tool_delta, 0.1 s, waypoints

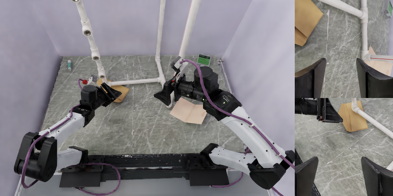R 70 595 405, -80 31 51, 57 14 81, 69. L -150 796 502, 40 43 81, 67 -74 7, 51. Camera 944, 2 85 52, 100 -2 0

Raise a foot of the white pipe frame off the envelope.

R538499553495515491501 L514490486495495487501
